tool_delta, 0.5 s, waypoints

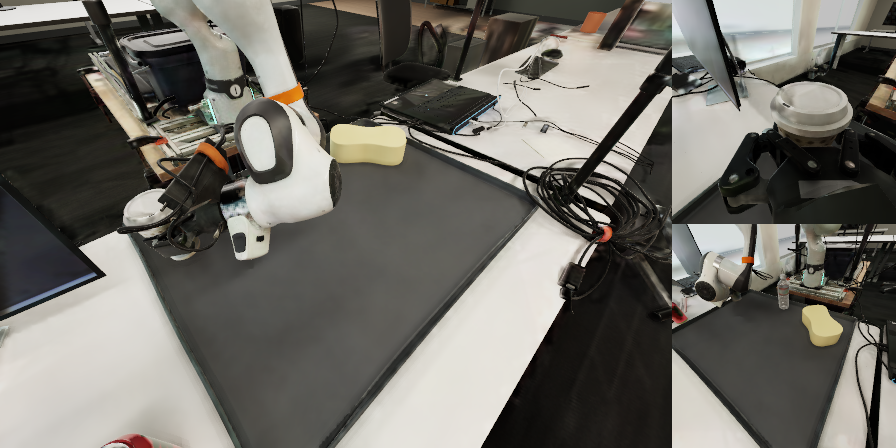R -320 364 339, -94 34 6, 6 -1 100, 77. Camera 469, 1 72 69, 100 -1 0

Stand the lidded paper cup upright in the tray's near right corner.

R507572550481499508501
